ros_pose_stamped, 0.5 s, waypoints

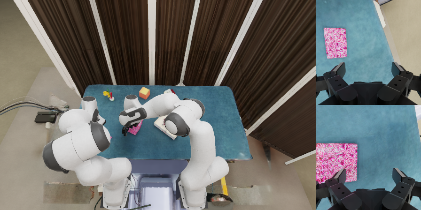R 353 206 55, -29 14 -95, -86 38 32, 85. L 280 435 127, -30 13 -95, -86 39 32, 85. Camera -199 12 1251, 55 -2 -83, 1 -100 3
right_pose: {position: {x: 0.3527, y: 0.2061, z: 0.0545}, orientation: {x: 0.537, y: -0.827, z: -0.139, w: 0.087}}
right_gripper: {position: 0.0850}
left_pose: {position: {x: 0.2802, y: 0.4355, z: 0.1267}, orientation: {x: 0.535, y: -0.828, z: -0.138, w: 0.089}}
left_gripper: {position: 0.0849}

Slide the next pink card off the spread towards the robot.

right_pose: {position: {x: 0.3500, y: 0.2039, z: 0.0254}, orientation: {x: 0.515, y: -0.841, z: -0.139, w: 0.087}}
